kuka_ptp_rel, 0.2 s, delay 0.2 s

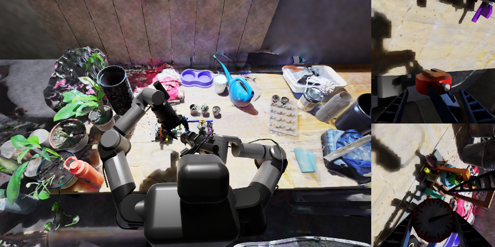R joints -63 -54 41 -138 -54 79 -136, 375 7 204, 49 51 -71, 49 51 71, 54. L joints -93 46 -57 -65 122 94 26, 389 26 229, -28 -47 -84, 38 -86 35, 69. Camera -89 27 1154, 51 -2 -86, -3 -100 1

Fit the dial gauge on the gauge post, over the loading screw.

R: GRIP(13.5)
L: PTP_REL {A1 0.52, A2 -0.17, A3 -0.19, A4 -0.86, A5 -0.27, A6 -0.83, A7 -0.35}
L: GRIP(69.5)
